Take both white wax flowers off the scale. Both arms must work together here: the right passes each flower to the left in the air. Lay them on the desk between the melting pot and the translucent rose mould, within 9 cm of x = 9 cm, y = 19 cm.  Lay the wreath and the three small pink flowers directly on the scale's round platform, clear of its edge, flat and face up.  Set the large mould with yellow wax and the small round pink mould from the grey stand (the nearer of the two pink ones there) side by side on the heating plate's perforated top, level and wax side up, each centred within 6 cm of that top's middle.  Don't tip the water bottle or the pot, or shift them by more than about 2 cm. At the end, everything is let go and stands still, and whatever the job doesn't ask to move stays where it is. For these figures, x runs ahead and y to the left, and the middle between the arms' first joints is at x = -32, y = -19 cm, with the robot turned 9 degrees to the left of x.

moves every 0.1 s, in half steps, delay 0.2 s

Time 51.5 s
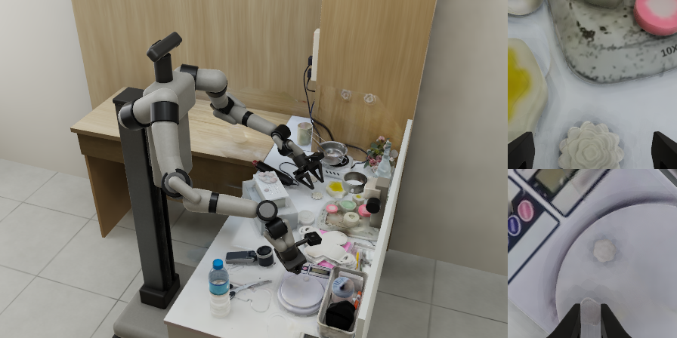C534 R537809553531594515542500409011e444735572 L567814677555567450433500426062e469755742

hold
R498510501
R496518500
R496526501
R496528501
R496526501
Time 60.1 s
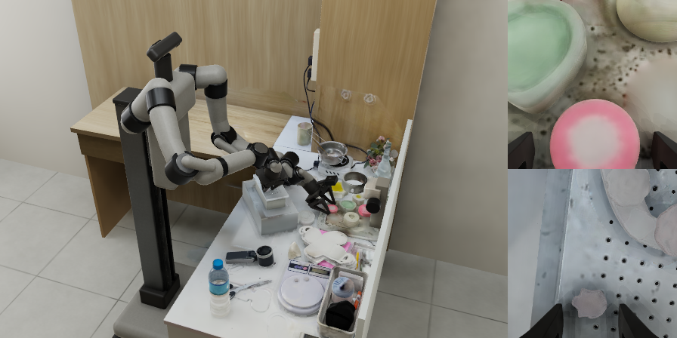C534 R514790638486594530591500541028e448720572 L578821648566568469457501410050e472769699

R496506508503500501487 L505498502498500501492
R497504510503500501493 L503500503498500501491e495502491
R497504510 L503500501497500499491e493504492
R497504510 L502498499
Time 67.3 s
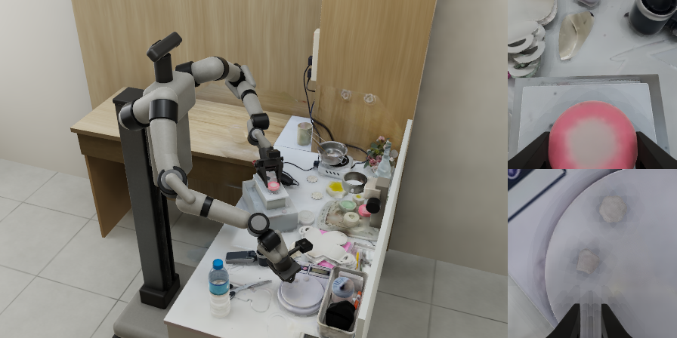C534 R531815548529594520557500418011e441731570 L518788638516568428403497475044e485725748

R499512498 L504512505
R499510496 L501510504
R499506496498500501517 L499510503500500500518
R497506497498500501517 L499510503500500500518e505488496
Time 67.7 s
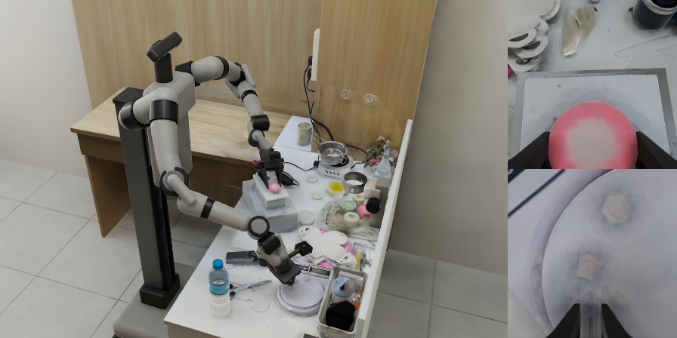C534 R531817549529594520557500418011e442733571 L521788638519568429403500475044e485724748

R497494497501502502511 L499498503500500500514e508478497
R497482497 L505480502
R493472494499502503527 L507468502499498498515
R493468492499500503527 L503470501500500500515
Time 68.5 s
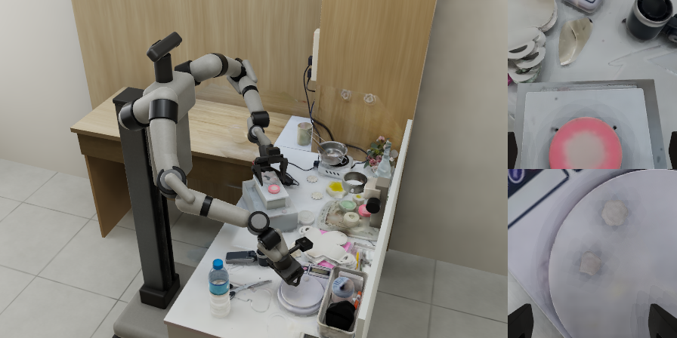C534 R531812549529594520557500418076e440730569 L519782637517566427403499476089e487718748

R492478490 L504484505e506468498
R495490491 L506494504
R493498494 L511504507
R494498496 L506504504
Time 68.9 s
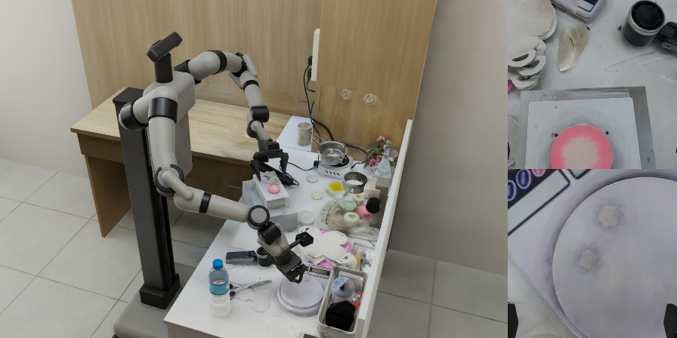C534 R532808549529594519557499418079e439728567 L519777637518567428403499476089e487714748

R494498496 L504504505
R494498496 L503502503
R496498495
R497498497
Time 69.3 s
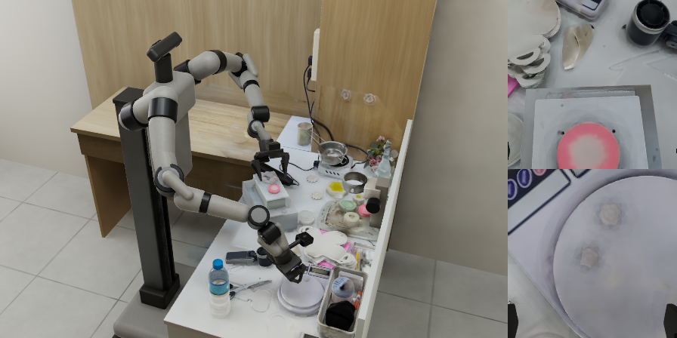C534 R531807549529594520557500418079e439728567 L520778638518567428403500475089e487714748

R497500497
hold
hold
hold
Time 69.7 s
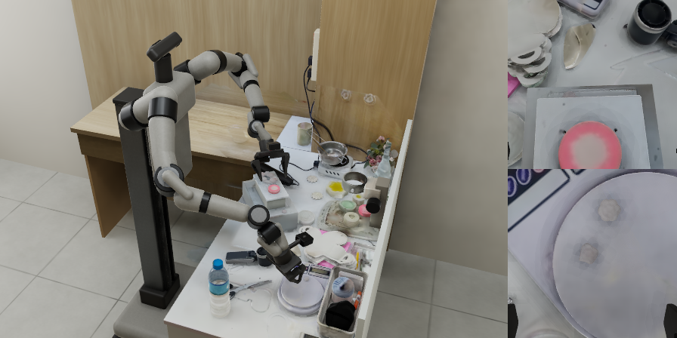C534 R531807548528594519557500418079e439728567 L520778638518567428403500475089e488714748

L505500496e501504497
L520498486498498494500e505520492
L545494473496496489500e509542484
L566490459492492484500e511566472
L584490456491486482500e508584465
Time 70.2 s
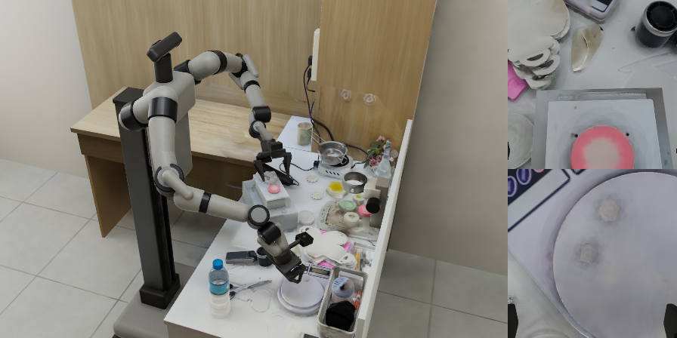C534 R531807548528594519557500418080e439728567 L525777636523565428404503473089e488718746

L601488461489478483500e501598457
L618486474486470484500e491608448
L630494499487460488500e481612441
L631512533488450496500e468614437
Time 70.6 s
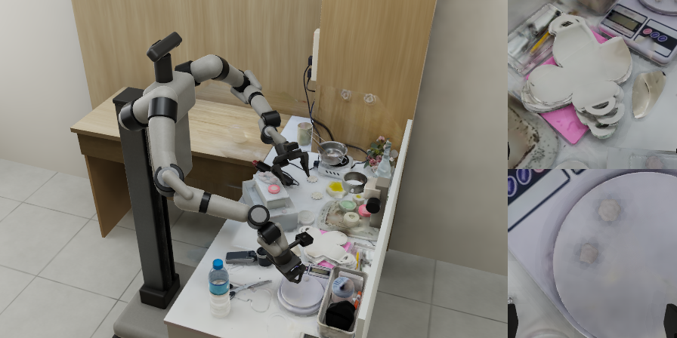C534 R531807548528594519557500418080e439728567 L548773630543555428411514458089e488735739

L624534565489442504500e456610433
L610562602491438512500e447602430
L584592629494436519500e440590430
L553618645497436527500e437578432
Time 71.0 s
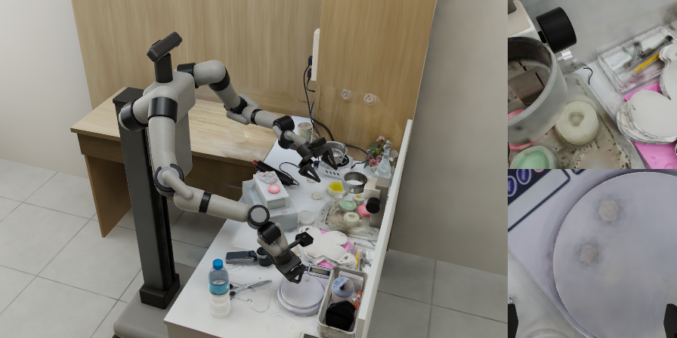C534 R531807548528594519557500418080e439728567 L575776644569549447434511425089e481755727

L517636645499440532500e437564434
L488636635499448532500e440552441
L467624614500458530500e449538453
L461600585501468525500e461526463
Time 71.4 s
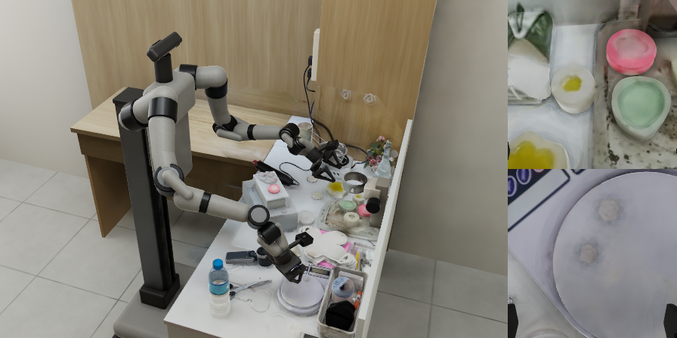C534 R531807548528594519557500418080e439728567 L583800674575562478470502405089e471768715

L471560549500480517500e477514477
L485524518501492508500e490506489
L497504503
hold
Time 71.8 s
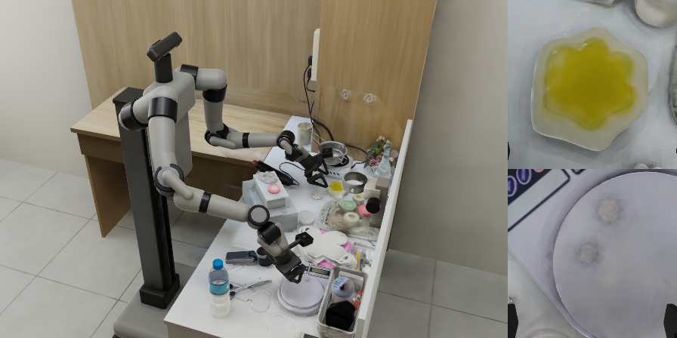C534 R531807548528594519557500418080e439728567 L577814686569571489485499401089e465772710

hold
hold
R509498518501492497500e503500501
R529490568504472494500e510500505
R549478633510444492500e522500513
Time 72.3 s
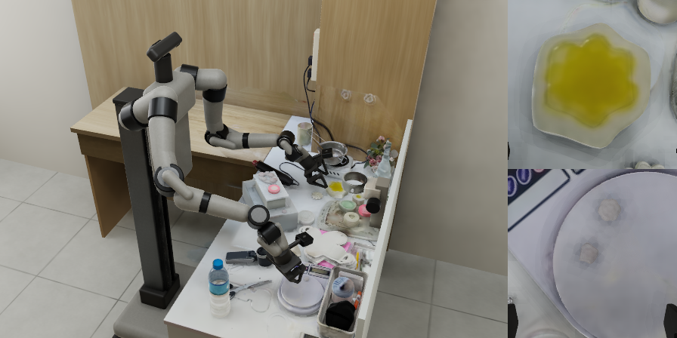C534 R531807549528594520558500418080e440728567 L577814686569571490485500401089e464772710

R560462691511418490500e535498519
R549452727511402490500e543496525
R520452729505396492500e546494528
R489456708502396495500e542492527
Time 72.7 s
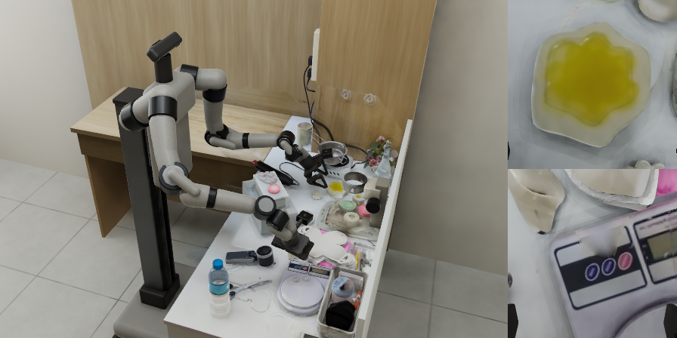C534 R538803582516591539590502457080e444727570 L577814686569572490485500401089e464772710

R472462672499406496500e538492527
R467470625494426496500e529492521
R478480572494454496500e517494513
R495490527497482497500e509496507
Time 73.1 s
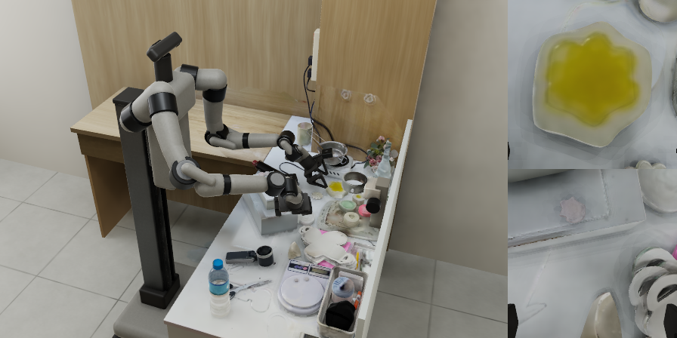C534 R532796617491591542598501520080e450726574 L577814686569572490485500401089e464772710

R504498505
hold
hold
hold
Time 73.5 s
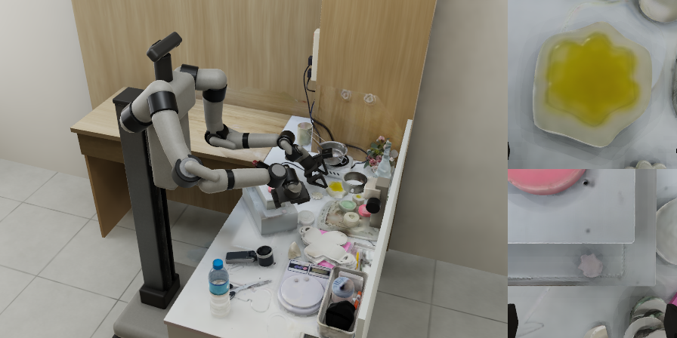C534 R531794621488591540596500528080e452725575 L577814686569572490485500401089e464772710

hold
hold
hold
hold
hold
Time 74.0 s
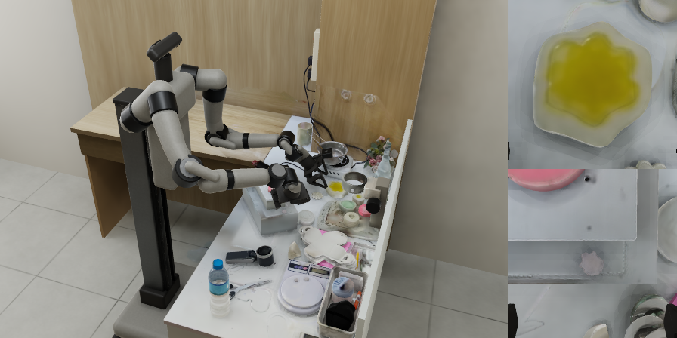C534 R531795621489591539596500528080e452725575 L577814686569572490485500401089e464772710

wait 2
R498508505500500500480
R495518510500500500480
R495522515500500500468
R497520514501500502481
R496518512501500502490
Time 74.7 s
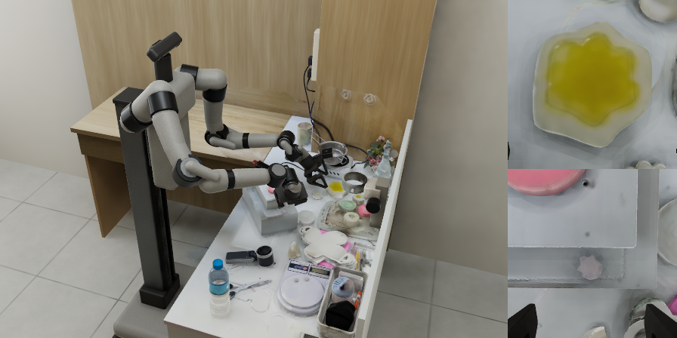C534 R532796622489592538596499529050e453726576 L577814686569572490485500401089e464772710

R496512508
R496510508503502501491
R496512508502502499491
R496514508502502499494
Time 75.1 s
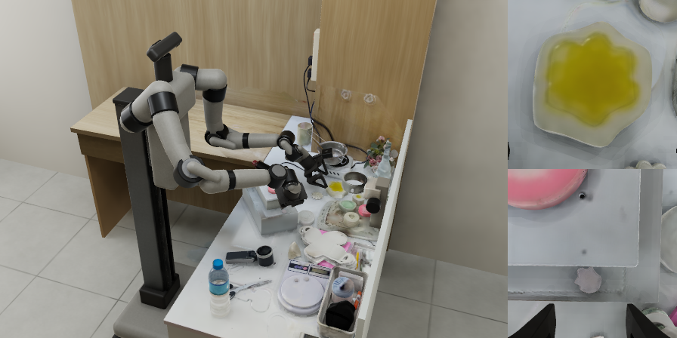C534 R531798623488592538595500530035e453727577 L577814686569572490485500401089e464772710

R495514508e503498503
R496514508e503498503
R496508506
R503496503
